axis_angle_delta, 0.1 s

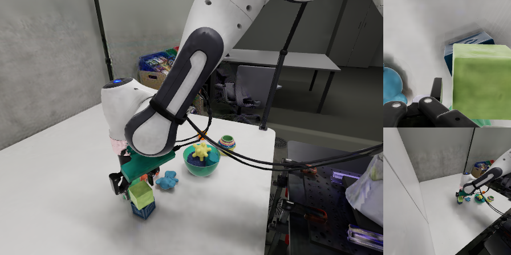R 626 149 99, -1 0 -100, 44 90 -1, 79. Camera 318 479 571, 33 -80 -50, -93 -38 0

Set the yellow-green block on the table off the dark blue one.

position: -0.2 0.0 -0.7; rotation: 0.45 -0.42 0.79 0.1; gripper: 8.0
